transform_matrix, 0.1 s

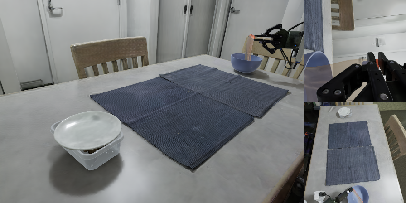R 590 -465 178, 84 54 -3, 7 -5 100, 13. Camera 188 513 314, 66 -59 -46, -65 -76 5
matrix: -0.540 0.070 0.839 0.590 0.838 -0.049 0.544 -0.465 0.079 0.996 -0.032 0.178; gripper: 0.013

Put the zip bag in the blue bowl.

matrix: -0.541 0.060 0.839 0.592 0.839 -0.033 0.543 -0.464 0.060 0.998 -0.032 0.172; gripper: 0.000
